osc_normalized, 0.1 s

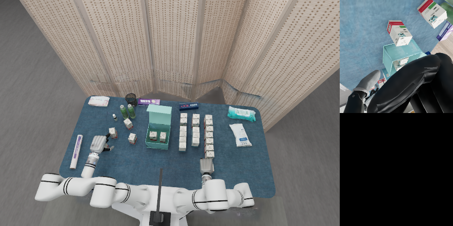R 240 -257 36, 6 16 -99, 99 9 8, 65, tips -23 86 132, -31 145 135, -30 88 80, -45 93 66, -61 88 57. L 314 353 212, 40 -59 -70, 90 11 42, 52, tips -4 84 133, 11 132 144, 18 90 83, 33 90 74, 51 91 69. Camera -86 -44 1317, 50 4 -86, 7 -100 0

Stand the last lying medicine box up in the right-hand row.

[0.000, 0.000, -0.007, 0.000, 0.000, 0.000, -0.23, 0.000, 0.000, 0.000, 0.000, 0.000, 0.000, 0.000, 0.000, 0.000, 0.000, 0.000, 0.000, 0.000, 0.000, 0.000, 0.000, 0.000, 0.000, 0.000, 0.000, 0.000, -0.08, 0.000, 0.000, 0.000, 0.000, 0.000, 0.000, 0.000, 0.000, 0.000, 0.000, 0.000, 0.000, 0.000, 0.000, 0.000]
